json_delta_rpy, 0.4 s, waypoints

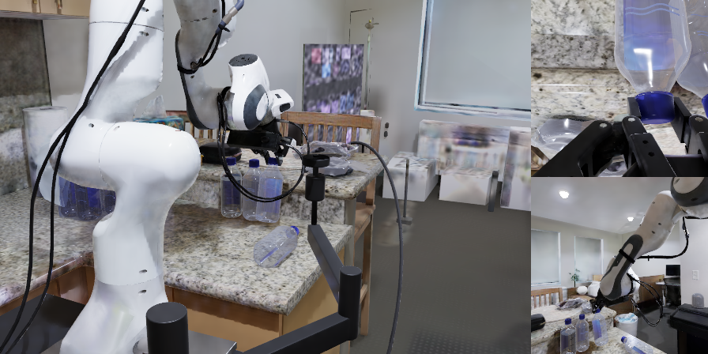R 639 -2 191, 58 0 -82, 1 100 1, 31. Camera -606 -493 500, 89 37 -26, 38 -92 0

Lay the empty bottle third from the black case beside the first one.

{"arm": {"position": {"x": -79.6, "y": -3.7, "z": -31.0}, "rotation": {"roll": 0.4, "pitch": 31.7, "yaw": -0.3}, "grip": 0.34}}
